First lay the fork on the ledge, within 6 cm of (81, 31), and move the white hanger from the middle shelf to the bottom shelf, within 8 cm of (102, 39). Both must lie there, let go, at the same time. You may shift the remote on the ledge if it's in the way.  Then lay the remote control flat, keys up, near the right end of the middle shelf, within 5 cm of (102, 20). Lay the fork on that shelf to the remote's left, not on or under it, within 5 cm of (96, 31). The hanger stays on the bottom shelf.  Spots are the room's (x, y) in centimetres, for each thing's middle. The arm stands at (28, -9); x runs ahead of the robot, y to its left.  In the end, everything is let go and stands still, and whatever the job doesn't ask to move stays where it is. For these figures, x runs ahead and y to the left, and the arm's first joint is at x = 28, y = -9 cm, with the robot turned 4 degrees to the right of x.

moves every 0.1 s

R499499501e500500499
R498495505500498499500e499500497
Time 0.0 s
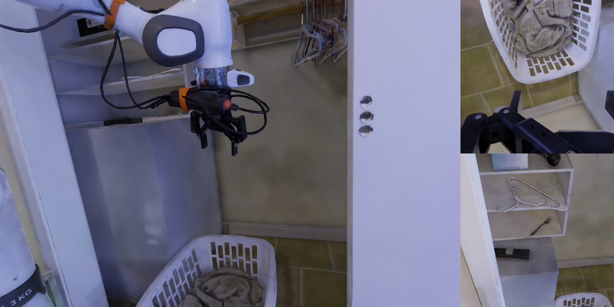C512 R486533401493595530413479546088e383442334

R495488512500496497500e497501492
R491480520500493495500e495502487
R488470526500491492500e494503479
R485462531501489490500e494505472
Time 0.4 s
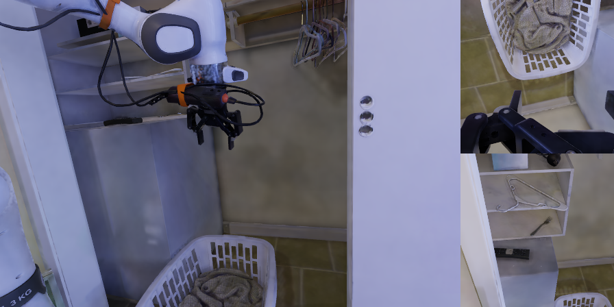C512 R483529407495596529409483539088e382443331

R481455535502488489500e496507465
R477451538503487488500e500510459
R473448540505486488500e506512454
R469447542507485488500e513516451
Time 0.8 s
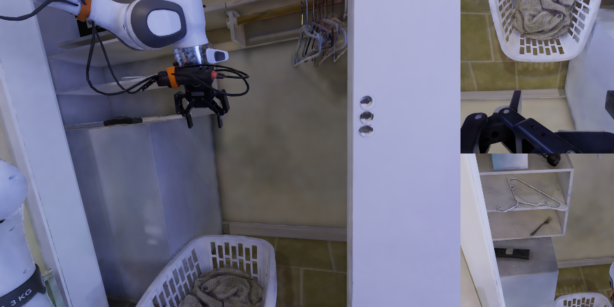C512 R476516419501595531403494524088e383445322

R467447543508484489500e522519450
R464448544510484490500e533523450
R462450544511483491500e543527452
R461454545513483492500e553531457
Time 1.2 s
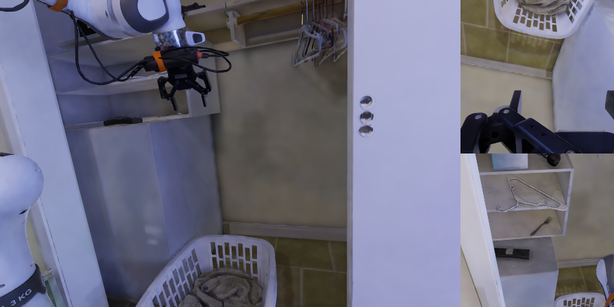C512 R465501433506592538400504506088e391450310

R460458545514483494500e563535463
R459464546514483497500e572539472
R458469547515483499500e579543482
R457475548515483501500e583546494
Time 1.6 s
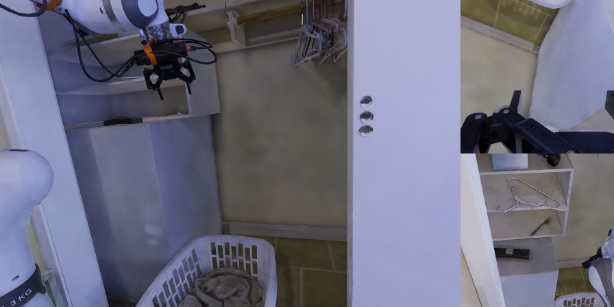C512 R452491447504587550401510489088e409459304

R456482550514483504500e584548506
R454488551513483506500e584550518
R453494552512484507500e581551529
R451499552511484508500e576552538
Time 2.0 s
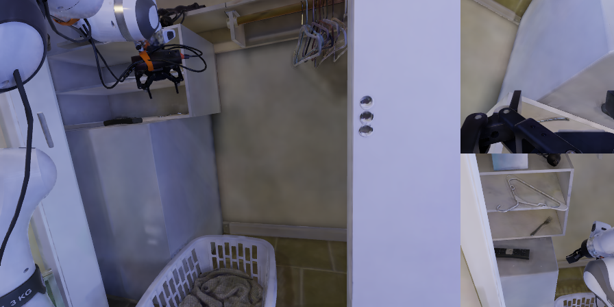C512 R438489462492581558404510474088e430470309

R450503551510485509500e568552544
R450506549508486509500e560550549
R451508545507488509500e552548551
R453509541506489509500e543545550
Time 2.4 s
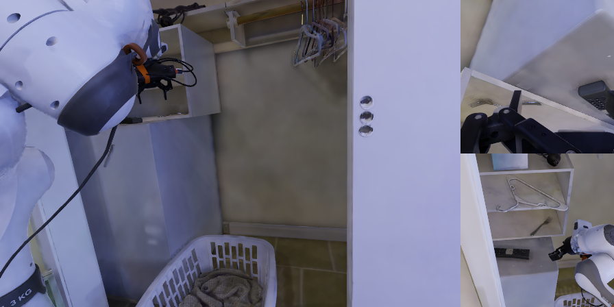C512 R422492475479577561408506461088e446482322

R457509536505490509500e535541547
R464508530504492508500e527535541
R472506524503494506500e520529533
R482503517503496505500e514522524
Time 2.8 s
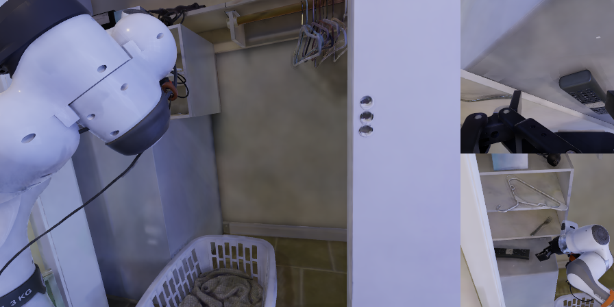C512 R410495483469574560412501453088e453490333

R492500511502498503500e509515515
R499498508
R502497506
R502498506
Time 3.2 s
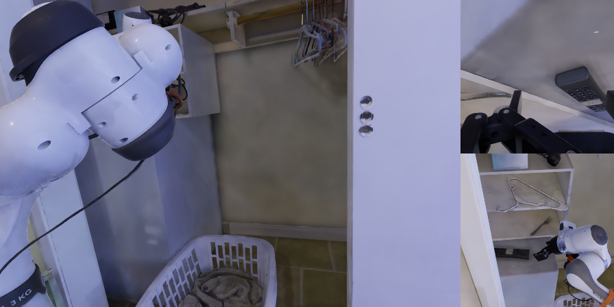C512 R409496484467573560412500452088e454492335

R501498506
R501498506
R500498505
R500499504
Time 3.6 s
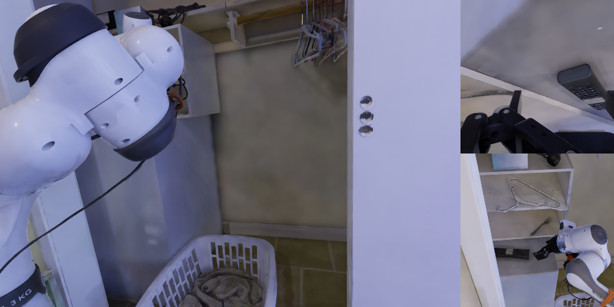C512 R409495485467572561412500452088e455493336

hold
hold
hold
R501501498
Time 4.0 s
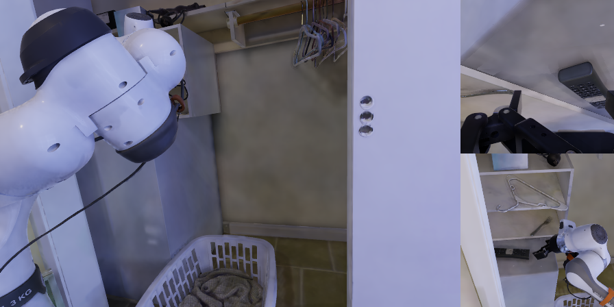C512 R409495486467572561412500452088e455493337

R501501498
R500501498
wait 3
R498506502500501500460
R497511505500501500460
R494517508500501500460
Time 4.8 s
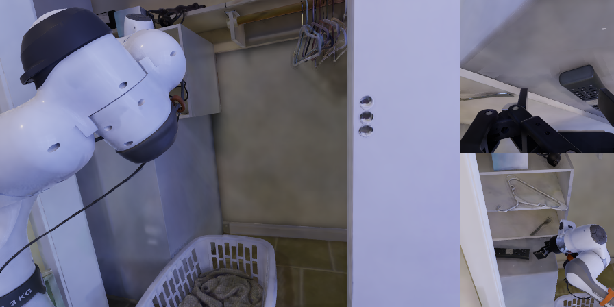C512 R409497486468573561412500453071e455494337

R492519510501500500460
R489518511501500501460
R488516512502500501460
R488513510502501501461
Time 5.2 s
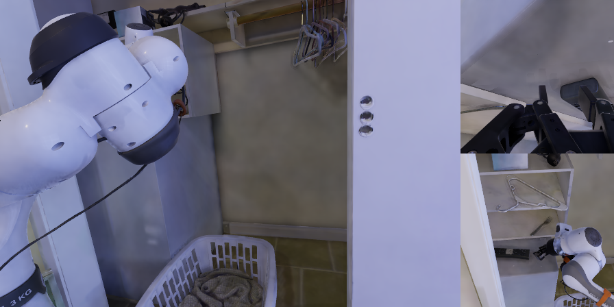C512 R407503488468574560412500453034e456494338

R488512509503501501470
R487509508502501501479
R486508509502500501489
R484504510
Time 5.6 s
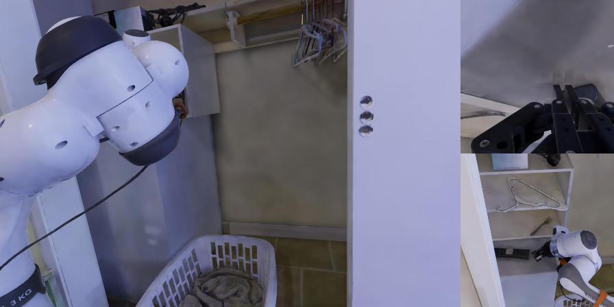C512 R404506489468573560412499453008e456495340

R483502511
R482501512
R482501512
R478501514
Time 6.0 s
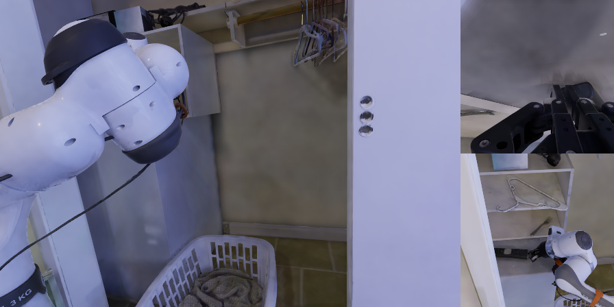C512 R399506491466573560412499452009e456494343

R474501516
R468501520
R463500522
R462500524
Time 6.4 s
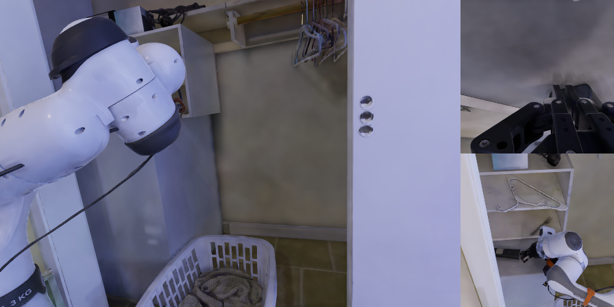C512 R390506495466572560412498452009e454492349

R462499525
R466499525502502498500
R472498524502502498500
R478498521502502499500
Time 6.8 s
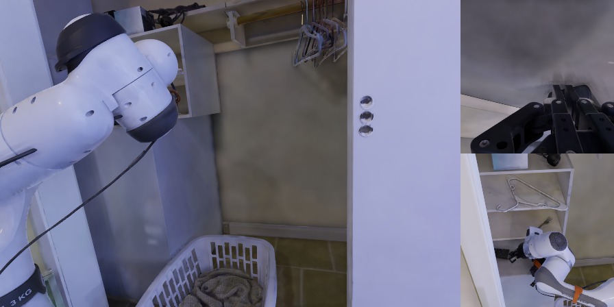C512 R378506500466573560412499452009e452487356

R487498517
R490498515
R492499514
R491499513
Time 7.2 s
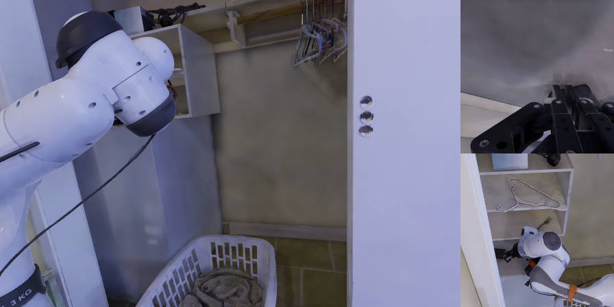C512 R375506502466573560412499452009e450485359

R491499513
R491498513
R491498513
R491498513
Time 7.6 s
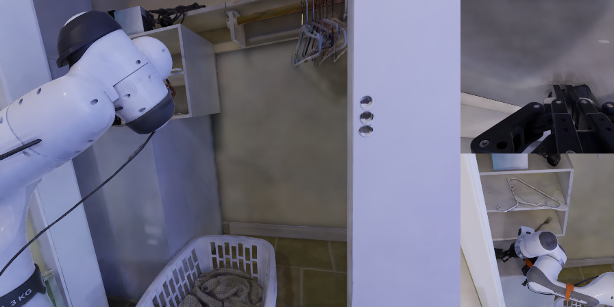C512 R372506503466573560412499452009e449484361

R493498512
R496499510
R498499509
R500499508
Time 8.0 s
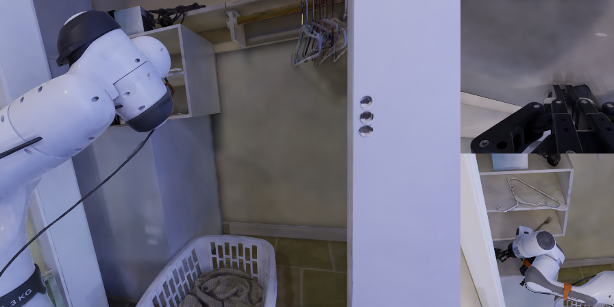C512 R370506504466573560412499452009e448483363

R500498508
R500498508
R500499506
R500499504
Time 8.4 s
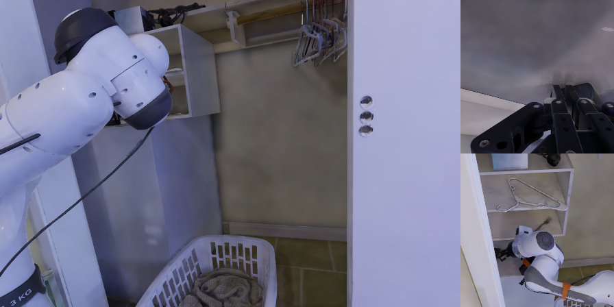C512 R370506506467572561412500453009e447482363

R500500502
hold
hold
hold
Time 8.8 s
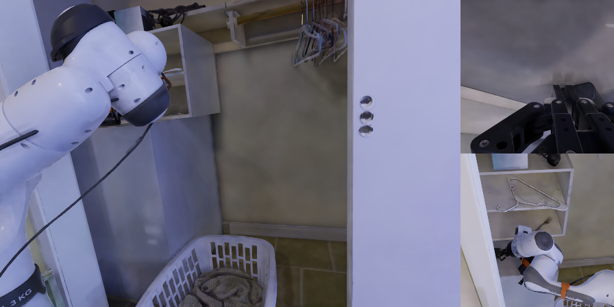C512 R371506506468572562411501454009e446480362

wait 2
R503490493499500501500
R506480487499501501500
R513475485500508501500
R520475483499515500500
R524485486498521499500
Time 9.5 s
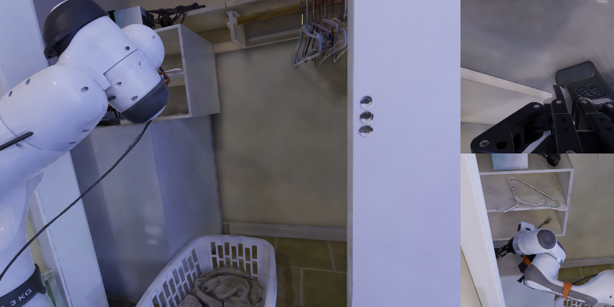C512 R373498505470569566408498461009e446478360

R525495490498524498500
R525502495499527496505
R525504498499528496505
R525503500500528496506
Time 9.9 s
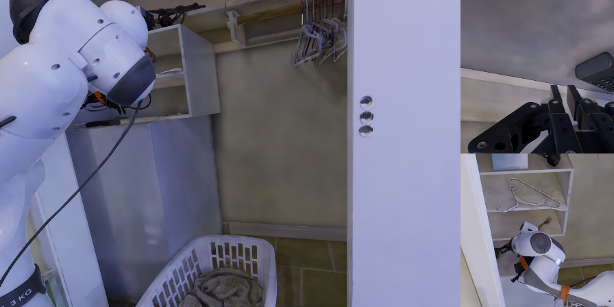C512 R379496506487570570401496485014e440470355

R526502501501528496500
R528501502501529496500
R530500502501529496500
R533498503501529495505
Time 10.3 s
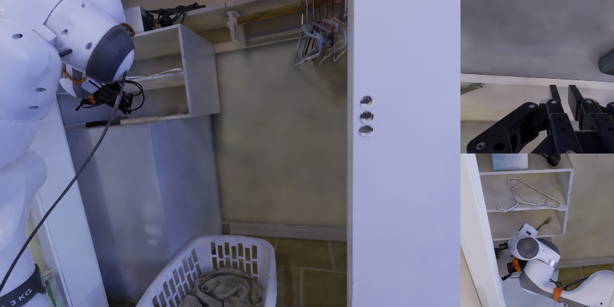C512 R384497507505569572401496511017e431461354

R535497504501530495505
R538496506501530495507
R541495507501530495500
R543495509501530494506
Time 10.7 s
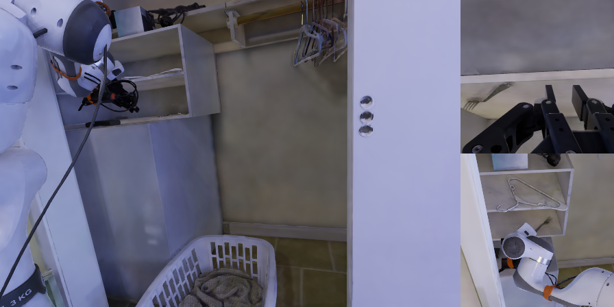C512 R392496510525568569407496537025e421454355

R546495510501530494500
R545496511501530494506
R542496511501530495500
R530497506500523497500
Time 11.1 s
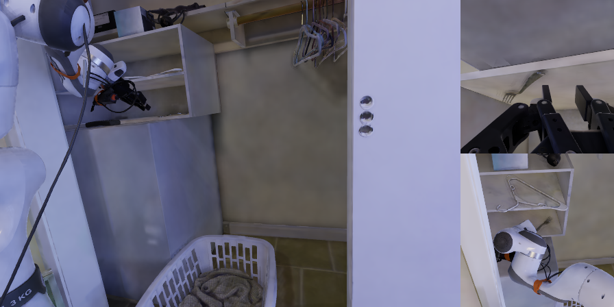C512 R404495514544565562420498560032e409449360

R527496505499521497500
R525497502498519498500
R526499501498519498500
R522500499498516498500
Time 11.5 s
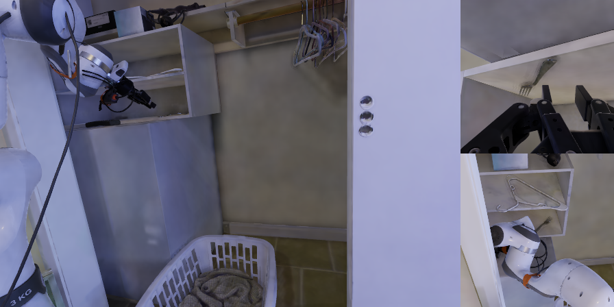C512 R410493518555563555430498572032e400447365

R519501497498514499505
R517503495497512500505
R516506495496511501500
R516509495496511501500
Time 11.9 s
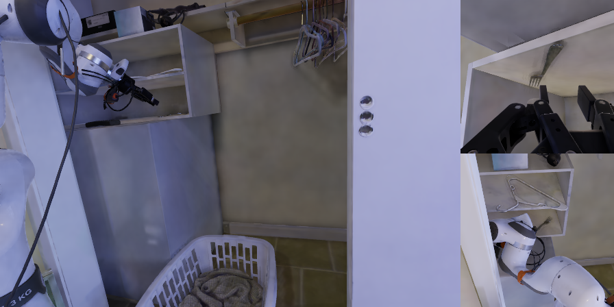C512 R413490519562561550438498578037e395447368

R515512495496510502500
R514513496496510502500
R511515496496507502500e522511515
R509516497495505502500e523510512
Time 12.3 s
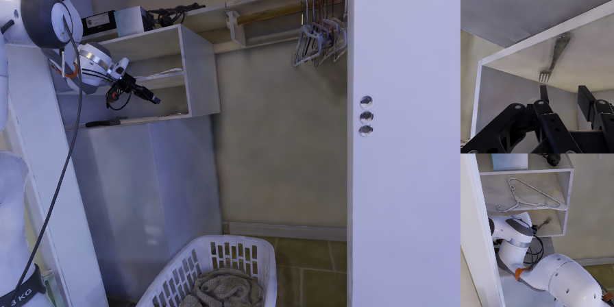C512 R415489518566560546444498583037e395448371

R507518498495503502500
R507518498496502503500
R506517498496501503500
R506516497496501502500
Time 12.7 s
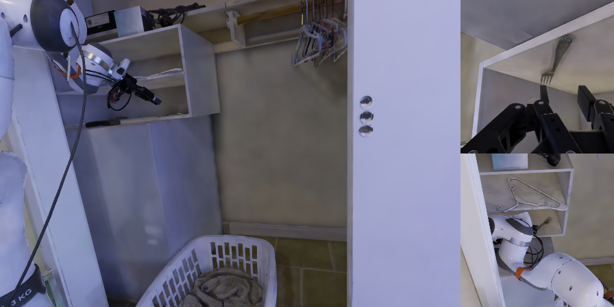C512 R416490519566561545445498584037e397448372

R504514497496501502500
R502510498497500502500
R500506500
hold
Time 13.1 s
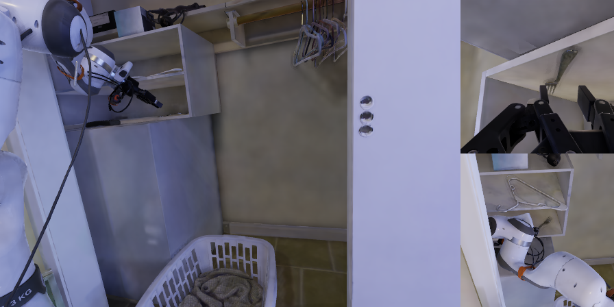C512 R417494518565564542446499584037e400450373

hold
R500497499
R500497499
R501498499
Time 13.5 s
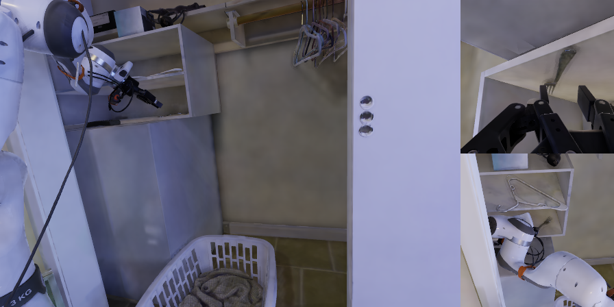C512 R417494518564564542446499584037e401450373

R501499499
R501499499
R501499499
hold
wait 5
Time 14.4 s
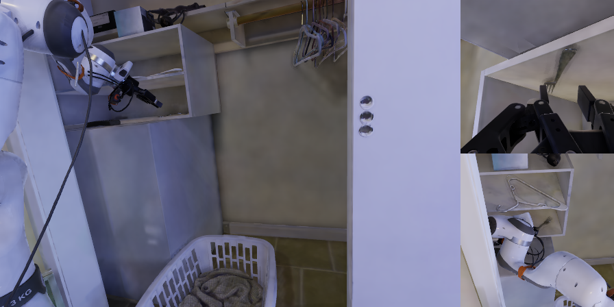C512 R417493518565564542445500584037e401450373

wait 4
R499502499
R499502499
R504508505500498500500
R508514512500495500500
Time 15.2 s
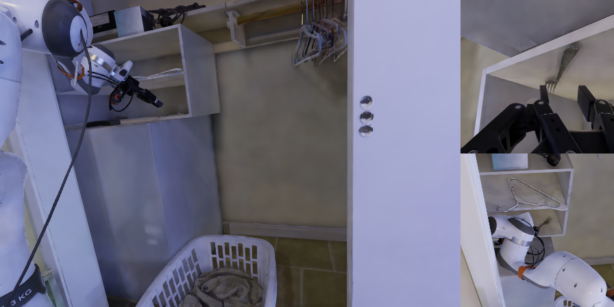C512 R418493518565563542446501584037e401450373

R511521516500494500500
R511525519501494500500
R508526518501494501500e530516513
R505525517501495501500e531517513
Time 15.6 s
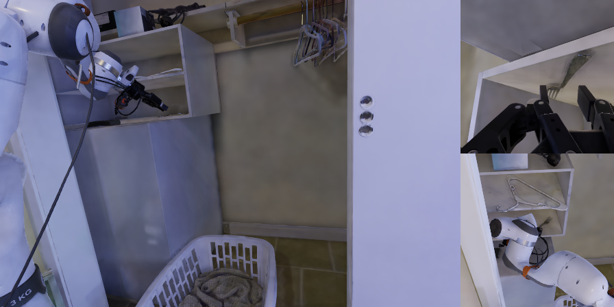C512 R423498520565562543443503582037e403451375

R501521515502496502500
R498517512502498503500
R496513509503499503500
R495510508503499502500
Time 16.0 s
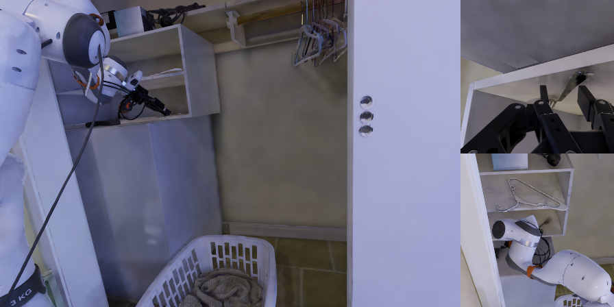C512 R424503522564564544441503581037e408454377

R495507507503499501464e519511505
R496506506503499501464e519511505
R496506505503500502467
R498506504503500502476
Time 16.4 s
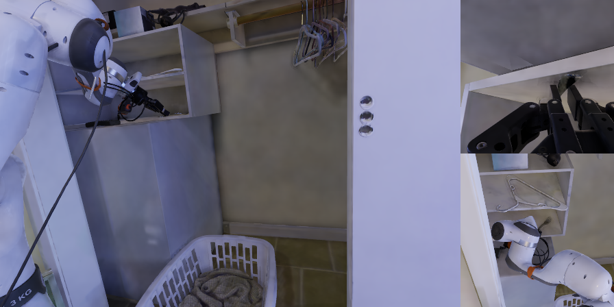C512 R423504523564563545441503580013e410455378

R500506502502500503486
R500505502502500503489
R500506502502500502489
R500506502501500502489e515509503
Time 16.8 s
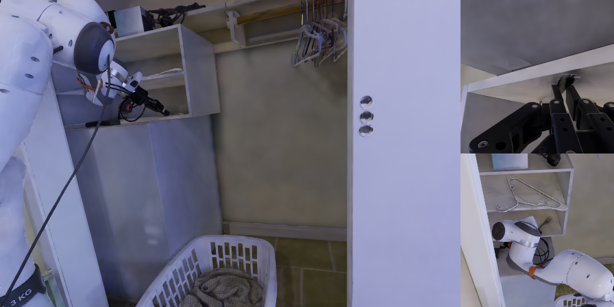C512 R423503524563562546441501581012e412456378

R499506501e513508503
R498505500
R495497498
R492489495
